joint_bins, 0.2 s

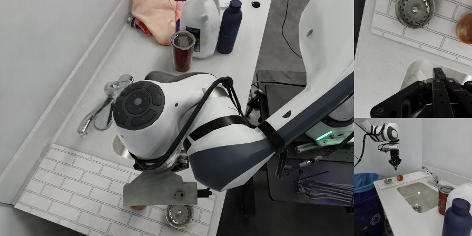R joints 26 19 1 -95 1 112 112, 573 291 160, -4 -1 -100, 100 9 -4, 0. Camera 530 432 747, 3 -45 -89, -100 -7 0

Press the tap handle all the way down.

117 127 122 131 128 126 110 1
